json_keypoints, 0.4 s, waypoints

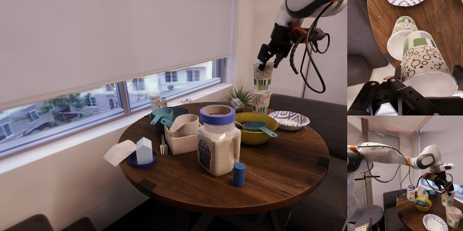R 647 -229 229, 35 -10 -93, 31 95 1, 73. Camera 303 626 393, 68 -63 -38, -70 -71 -7
{"arm": {"points": [605.8, -217.1, 341.1, 633.1, -273.3, 228.6, 661.5, -184.8, 229.7]}}

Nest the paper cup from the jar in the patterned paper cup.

{"arm": {"points": [612.1, -233.2, 345.3, 640.1, -293.8, 235.4, 673.4, -207.7, 235.2]}}
